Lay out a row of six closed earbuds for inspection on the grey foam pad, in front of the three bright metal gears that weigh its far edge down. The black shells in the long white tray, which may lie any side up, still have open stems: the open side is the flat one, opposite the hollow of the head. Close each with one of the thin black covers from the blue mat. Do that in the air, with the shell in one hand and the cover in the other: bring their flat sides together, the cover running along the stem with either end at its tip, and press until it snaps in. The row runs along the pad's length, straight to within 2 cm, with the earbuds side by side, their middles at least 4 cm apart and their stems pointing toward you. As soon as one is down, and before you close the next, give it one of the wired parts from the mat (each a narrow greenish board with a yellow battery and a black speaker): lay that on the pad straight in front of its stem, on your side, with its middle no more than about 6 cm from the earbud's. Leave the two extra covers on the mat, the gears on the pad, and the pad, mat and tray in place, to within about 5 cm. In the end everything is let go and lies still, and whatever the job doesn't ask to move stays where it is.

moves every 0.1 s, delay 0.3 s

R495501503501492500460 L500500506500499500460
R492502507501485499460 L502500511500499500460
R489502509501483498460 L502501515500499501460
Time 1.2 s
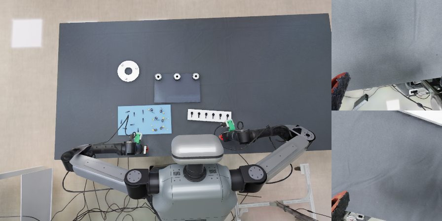C582 R592851262490599509596508526085 L465857240512599499599488491085

R488502511501483498477 L503501516500499501471
R488502510501483499490 L504500516501499500483
R489502510501484498500 L504500516501498500494
R489503510501484498500 L503500515
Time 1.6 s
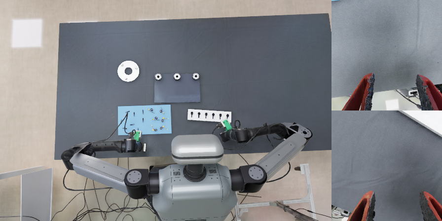C582 R588852264489599508587505550031 L465857244511599499599489493027

R488502511501483498500 L504501515500499500500
R489502510501483498500 L504501515500499501500
R489502510502483498500 L504500516500499500500
R489502510501483498500 L504500516501499500500
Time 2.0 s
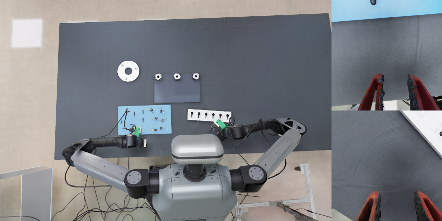C582 R583853267489599507571503571029 L465857250509600499600491496022

R489502510501483498500 L503500516501498501500
R489502511501483499500 L504500514
R489502510501483498500 L504501515500499500500
R489502510501484498500 L503501515
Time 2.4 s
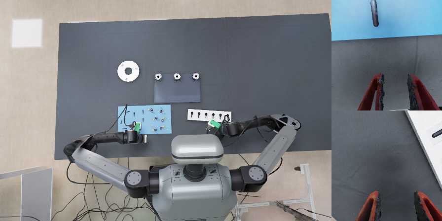C582 R579853271490599507549499587029 L465857255508600500600492499022

R488502509501483499500 L504500515500499501500
R489502510501483498500 L504500515
R489502510501484498500 L505501516501499500500
R488502510501483498500 L503501515
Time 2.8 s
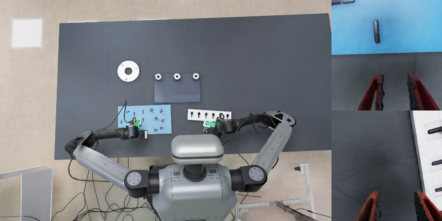C582 R574854274490599506523497597029 L465857261507600500600493502022

R489502510501483498500 L504501514500499501500
R489501510501484498500 L504501515500498501500
R489501510501484498500 L505501515
R489502510501483498500 L504501514500499500500
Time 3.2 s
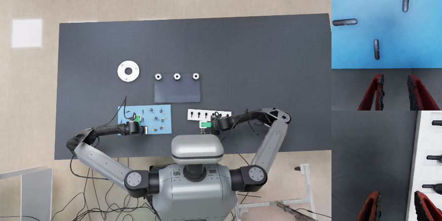C582 R569855277490599505496495600029 L466858267506600500600494504022

R489502510501483498500 L504501514
R489502510501483498500 L504501515500499500500
R489502510501483498500 L504502515500498501500
R489502510501484498500 L504502515
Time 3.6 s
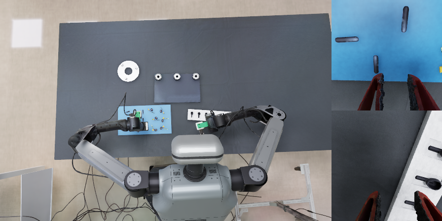C582 R564856280491600504469493595029 L466858272505600500600495507021

R489501510501484498500 L505502514500500500500
R489501510501483498500 L504502514500499500500
R489501510500483498500 L504502514500499501500
R489502510500484498500 L505502515500499500500
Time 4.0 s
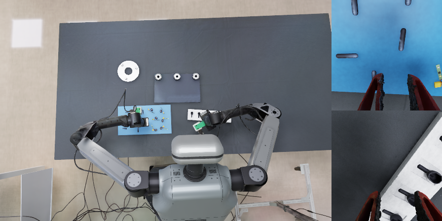C582 R559857283492600504442492581029 L466859279503600500599497510021

R489501511501484498500 L505503515500499500500
R489501509500484498500 L504503514
R490501509500485498500 L505503512500499500500
R494501507500491499500 L505502509
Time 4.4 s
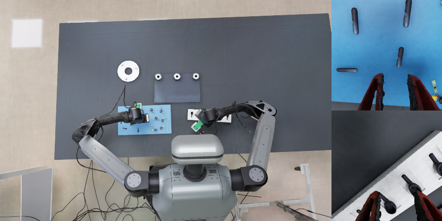C582 R555857286493600503424493565029 L466859284502600500599498513021

R495501506500492499500 L504501508
R494501507500489499500 L504502508500500500500
R493501507500490499500 L504502509
R494501507500491499500 L505502506500500500500
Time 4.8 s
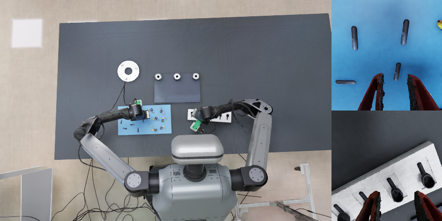C582 R552858288494600502413494549029 L466860287502600500599498514021

R495501506500492498500 L504501505
R496500505500495499500 L504501503
R497499504500496499500 L503501503
R499500504500497499500 L503501503500500500500
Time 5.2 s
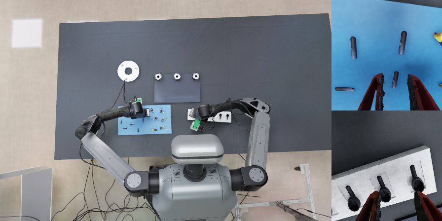C582 R549858291495600502406495535029 L466861290501600500599499515021

R498500504500497499500 L503501503
R498500504500496499500 L504501503
R498500504500496499500 L503501504
R499500505500497499500 L503501504
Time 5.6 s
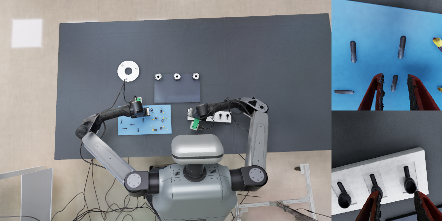C582 R547858291495600502404495528029 L466861291501600500599499516021

R499500505500497499500 L503501504500500500500
R499500504500496499500 L504501503
R500500503 L504501502
R500500503500499499500 L504501502
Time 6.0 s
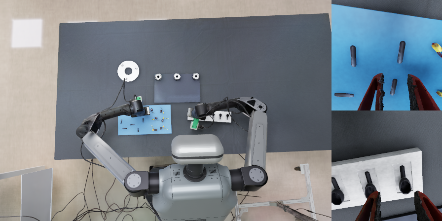C582 R546859292496600502402496520029 L466861293501600500599499516021

R500500504500498499500 L503501503
R500500504 L503501503500500500500
R499500504500498499500 L504501503
R499500503499497499500 L504501503
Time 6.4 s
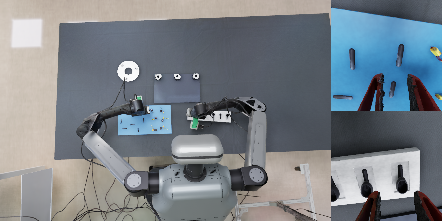C582 R545859293496600502401496516029 L466861294500600500599500517021

R500500503499498499500 L503501502
R500500504500498499500 L503501502
R499500504500497499500 L503501503
R499500503 L503501502500500500500
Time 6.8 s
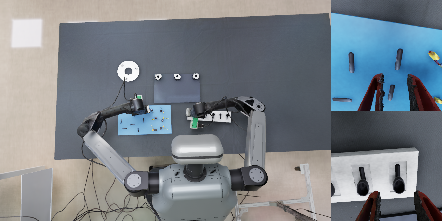C582 R544859293497600501401496511029 L467861295500600500599500517021

R499500503500499499500 L504501502
R500500504500497498500 L504501503
R500500504 L503501503
R501499503 L503500501
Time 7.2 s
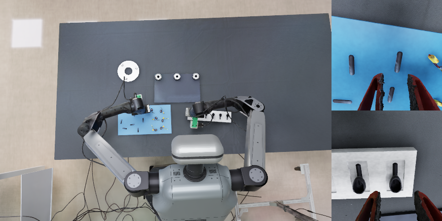C582 R543859294497600501400497506029 L467862296500600500598500517021

R502499502 L503500500
R502500502 L503501500
R502500502 L503501500
R502500502 L503501500
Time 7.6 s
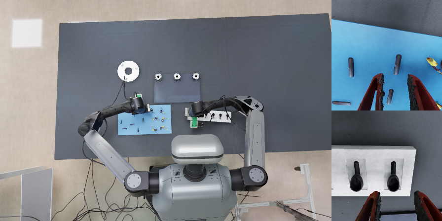C582 R543859294498600501400498504029 L467862296500600500598500518021

R502500501 L502501499
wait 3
R500503501 L501503500
R500506502 L501506499500502500500
R500507501 L501507498
R500507499 L500506498500501500500
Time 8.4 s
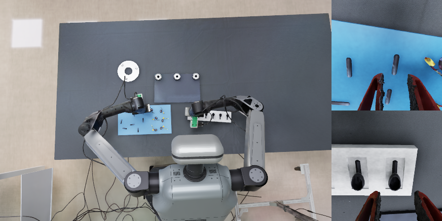C582 R543859295499600501400498505029 L467862296500600501599500517021

R500507497499501500500 L500505498500502500500
R500506498 L500505498
R499506499 L500506498
R499506499 L500505499500501500500
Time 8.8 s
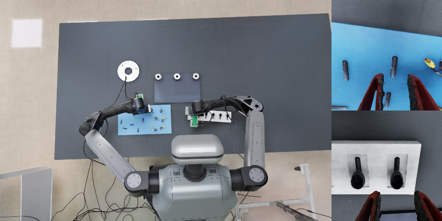C582 R544861296499600501400499506029 L468864296500600501599500514021

R498506498 L500505499
R498506497 L500505499500502500500
R498506497500500500500 L500505498
R498506497 L499505498
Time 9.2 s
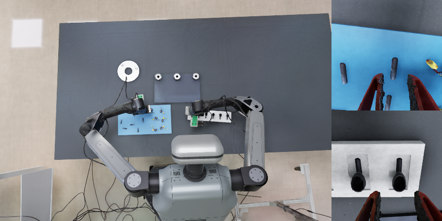C582 R544862296500600501400500506029 L468865296500600501599500513021

R498506498 L499505499499501500500
R498504498 L499504499
R499504498 L500504499500501500500
R498505498 L501505498
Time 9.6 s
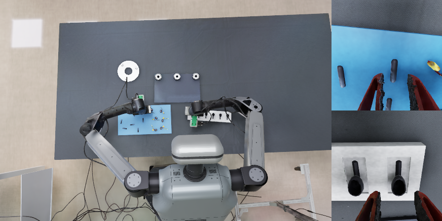C582 R544864296500600502400500507029 L468866296500600501599500511021

R499505498 L500504498
R498505497499501500500 L500504499
R499505497 L500504499500501501500
R498504497 L500504499
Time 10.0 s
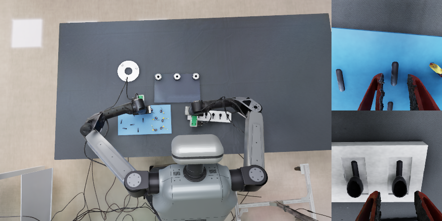C582 R544865296500600502400500507029 L468867296500600501599499510021

R498505498 L500504498
R499505498 L499504499
R499505497 L499503499
R498505497 L499504499
